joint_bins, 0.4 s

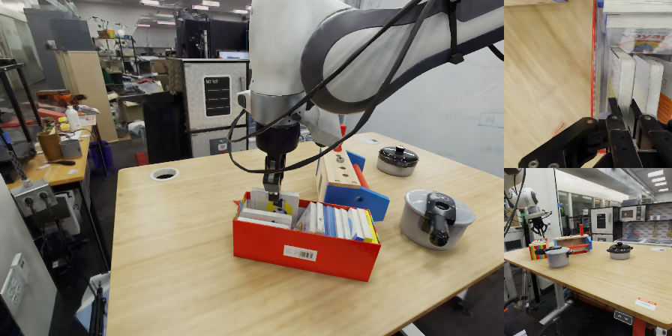R joints 18 31 22 -86 -22 115 -2, 588 377 122, 9 -11 -99, -72 68 -14, 13. Camera 249 639 392, 77 -46 -45, -51 -86 2

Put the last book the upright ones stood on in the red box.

130 131 128 125 126 133 132 0
